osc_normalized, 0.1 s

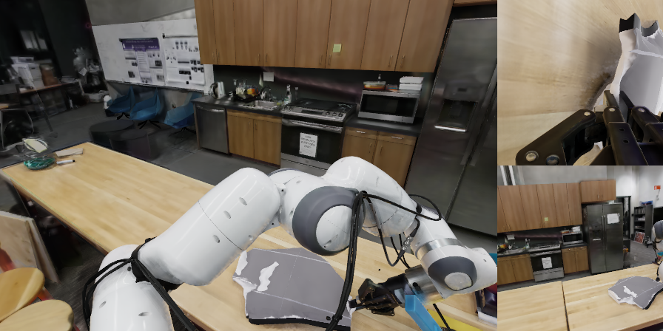R 428 -298 47, -25 74 -62, -18 60 78, 9. Camera -125 -302 742, 77 46 -44, 50 -87 -4

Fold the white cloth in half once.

[-0.003, -0.004, -0.002, -0.006, 0.007, -0.003, 0.93]
